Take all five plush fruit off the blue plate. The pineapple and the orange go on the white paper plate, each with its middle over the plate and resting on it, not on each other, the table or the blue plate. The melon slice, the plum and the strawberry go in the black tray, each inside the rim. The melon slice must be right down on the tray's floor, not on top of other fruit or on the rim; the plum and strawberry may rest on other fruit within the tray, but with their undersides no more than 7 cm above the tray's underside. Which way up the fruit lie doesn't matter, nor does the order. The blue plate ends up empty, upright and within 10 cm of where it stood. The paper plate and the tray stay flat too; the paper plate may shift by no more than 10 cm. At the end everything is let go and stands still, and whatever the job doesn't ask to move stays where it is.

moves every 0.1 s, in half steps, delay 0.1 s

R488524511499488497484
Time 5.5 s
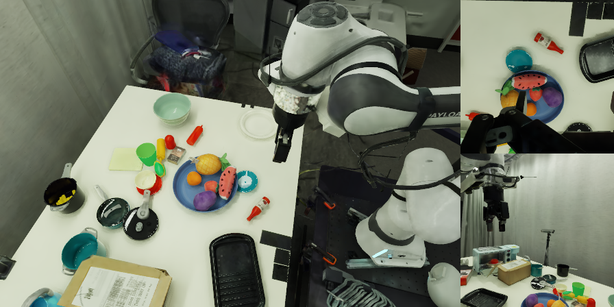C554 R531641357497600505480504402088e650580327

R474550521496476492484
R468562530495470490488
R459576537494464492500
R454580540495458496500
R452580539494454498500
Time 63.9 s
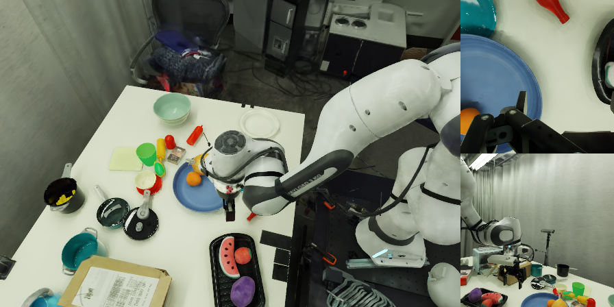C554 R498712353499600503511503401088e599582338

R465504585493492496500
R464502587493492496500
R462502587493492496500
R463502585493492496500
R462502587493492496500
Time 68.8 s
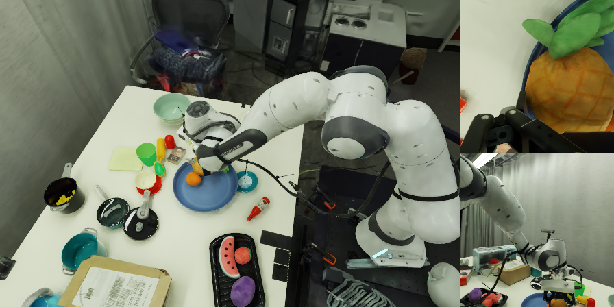C554 R476736406499600509522509403088e567607356

R503502505508502502500
R503502505508502502500
R505502506508502502500
R505502506508502502500
R505502506508502502500
R506504502506502502460
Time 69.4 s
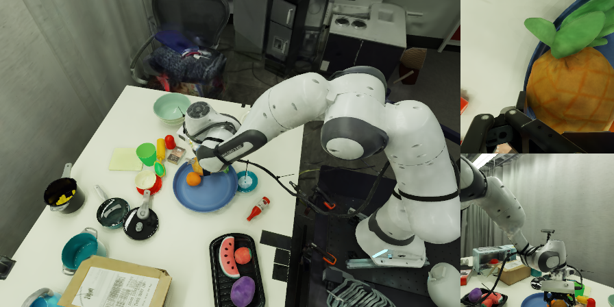C554 R476736406498599510521510403088e567607356

R506502500504502501460
R507500498502502501460
R509500499501500498460
R509500499499500497460
R509500499499500497460
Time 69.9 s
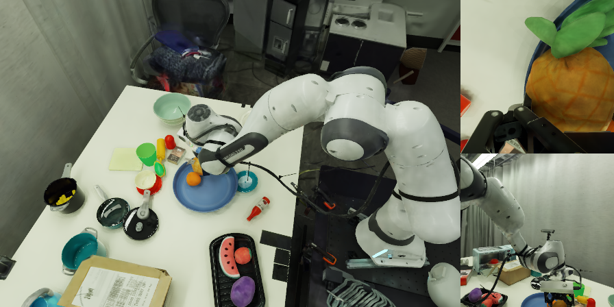C554 R476737407497599513520513403076e567607355

R509500499
R509500499
R507500498
R507500498
R504482499
R503466499
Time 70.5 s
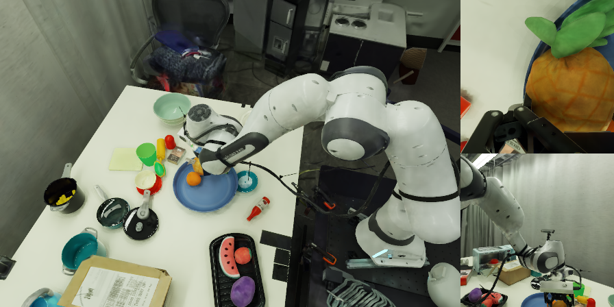C554 R476737407498599512520513403076e567607355

R503438499
R498412499
R494396498
R493392496
R493420496
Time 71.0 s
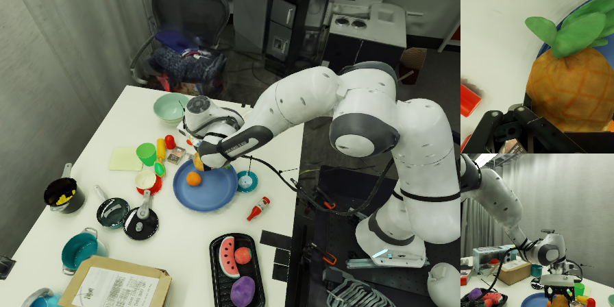C554 R478727407499599512520512403076e570603354

R493450496
R493476496
R493488496
R490492497
R490492497
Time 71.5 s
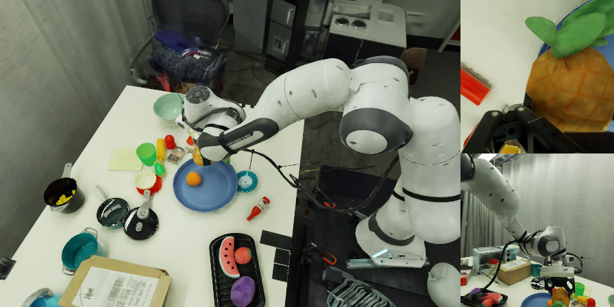C554 R478720407499599512520512403076e574599353

R492492498
R494492500
R494494500
R496496501
hold
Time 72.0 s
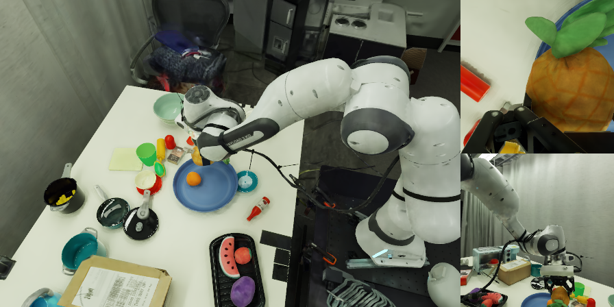C554 R477719406498599512520512403076e574599353

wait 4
R497504501
R497504501
R497504501
R497504501
R497504501
R497504501
R497504501
R497504501
hold
hold
hold
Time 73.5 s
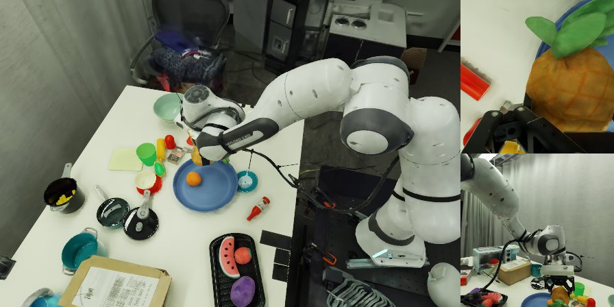C554 R477719406499599512521512403076e574599353

hold
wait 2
R516488517
R531480535
R546468554
R559458565496500501490
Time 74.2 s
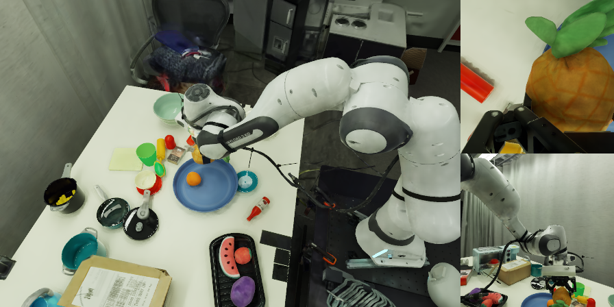C554 R478719409499599512520512403076e574599354

R568454565
R573454561494500500490
R575460555494500500490
R576466551491500501490
R577472549491500501490
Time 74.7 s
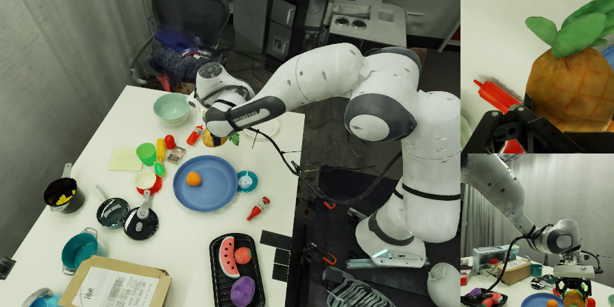C554 R487713425500599511521511403076e579597359

R579478550493500502490
R578482552493500502490
R576486551493500502490
R576488551493500502490
R576490553493500502490
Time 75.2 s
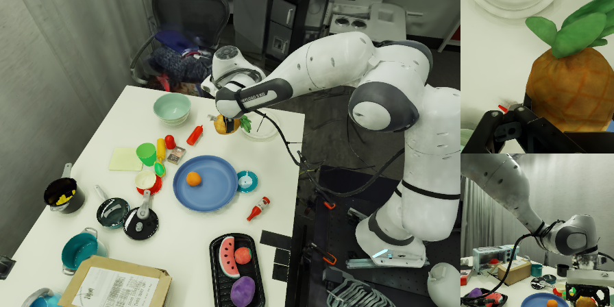C554 R499710439500600509521509403076e583596363

R574490552494500500490
R573492554492500500490
R571494556493502502490
R565494560493502502490
R562502563493502502490
